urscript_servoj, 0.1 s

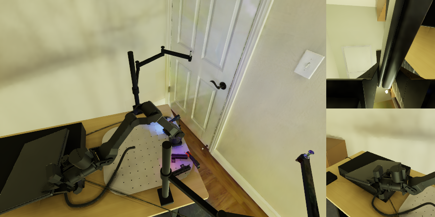R joints 24 119 77 31 8 92, 562 227 184, 94 27 -20, -19 -4 -98, 19. Camera 188 555 870, -14 -68 -71, -98 21 0
servoj([0.4201, 2.0765, 1.3417, 0.5401, 0.1338, 1.6122])
rq_move(198)

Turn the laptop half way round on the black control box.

servoj([0.3907, 2.0899, 1.3418, 0.5587, 0.1234, 1.6003])
rq_move(255)
